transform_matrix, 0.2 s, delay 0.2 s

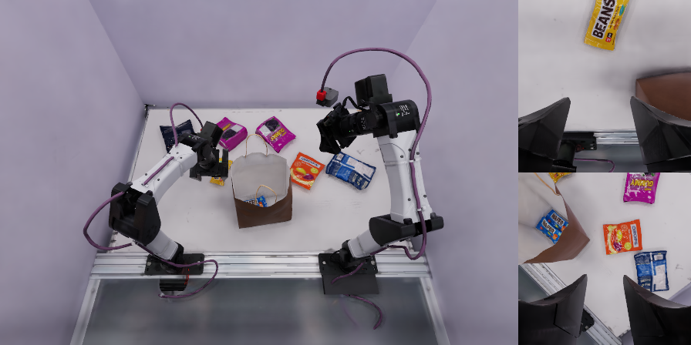R 285 -191 359, 42 49 -76, 75 -66 -1, 49. L 288 182 138, 29 -1 -96, -1 -100 0, 83. Camera -163 14 969, 49 -1 -87, -1 -100 1
right matrix: 0.507 0.753 0.419 0.285 0.572 -0.658 0.490 -0.191 0.644 -0.009 -0.765 0.359; gripper: 0.049
left matrix: 0.957 -0.012 0.290 0.288 -0.011 -1.000 -0.005 0.182 0.290 0.002 -0.957 0.138; gripper: 0.083

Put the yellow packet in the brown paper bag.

right matrix: 0.507 0.753 0.420 0.285 0.572 -0.658 0.490 -0.191 0.645 -0.008 -0.764 0.359
left matrix: 0.946 0.052 0.319 0.296 0.049 -0.999 0.017 0.183 0.320 -0.001 -0.947 0.135; gripper: 0.084
